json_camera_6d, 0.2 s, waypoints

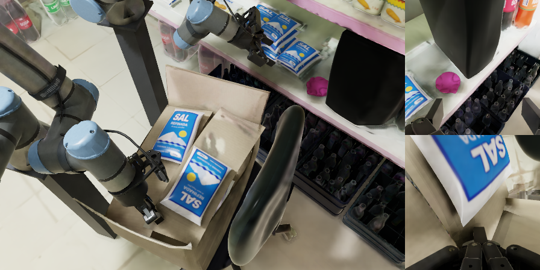R -109 205 886, 38 65 66, 45 49 -75, 0. L 235 -269 1201, 82 32 47, -3 85 -52, 87. Camera 1222, -9 -53 -84
{"right": {"position": [-0.109, 0.205, 0.886], "rotation": [0.808, -0.580, 0.102, 0.446, 0.491, -0.749], "gripper": 0.000}, "left": {"position": [0.235, -0.269, 1.201], "rotation": [0.565, -0.411, -0.715, -0.033, 0.855, -0.518], "gripper": 0.087}}

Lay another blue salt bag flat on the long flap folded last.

{"right": {"position": [-0.110, 0.205, 0.886], "rotation": [0.808, -0.580, 0.101, 0.446, 0.490, -0.749], "gripper": 0.000}, "left": {"position": [0.259, -0.277, 1.269], "rotation": [0.515, -0.555, -0.653, 0.213, 0.821, -0.530], "gripper": 0.087}}
